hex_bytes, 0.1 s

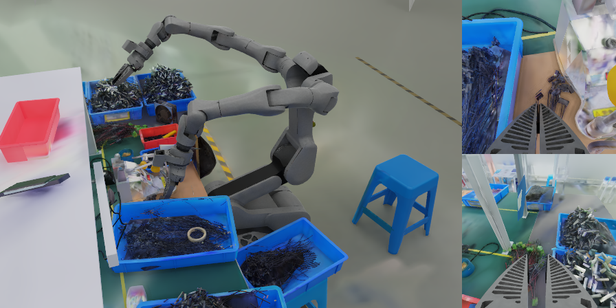R -573 850 1881, -67 64 -38, -50 0 87, 34. L -263 1066 1240, -34 93 -14, -19 8 98, 2. Camera 1111, 0 56 83, 100 0 0

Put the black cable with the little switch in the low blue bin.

800800800800800800B887FD7FA800800800800FFF
